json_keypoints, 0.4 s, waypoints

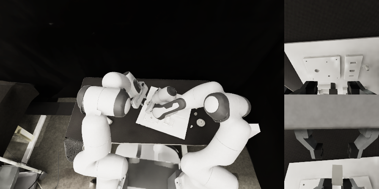R 493 35 112, 17 46 -87, 94 -35 0, 11. L 509 78 116, -17 -47 -86, 94 -34 0, 39. Camera -145 49 1152, 57 4 -82, 7 -100 1
{"right": {"points": [472.8, -20.6, 216.6, 478.6, 40.1, 112.0, 508.0, 29.3, 112.0]}, "left": {"points": [529.5, 135.2, 219.9, 536.4, 68.4, 116.2, 481.3, 88.3, 116.3]}}

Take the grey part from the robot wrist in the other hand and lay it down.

{"right": {"points": [473.4, -18.6, 215.1, 484.7, 41.2, 111.2, 503.5, 34.3, 111.1]}, "left": {"points": [527.6, 122.6, 219.7, 534.0, 56.5, 115.5, 479.2, 76.8, 115.7]}}
